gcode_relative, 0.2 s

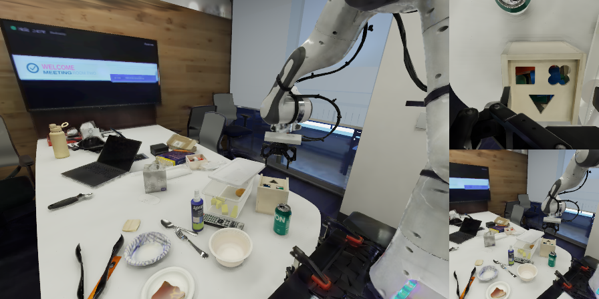R 496 -202 242, 0 0 -100, 84 54 0, 88. Camera 43 505 609, 71 -62 -34, -65 -76 3

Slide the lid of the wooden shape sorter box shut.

M2
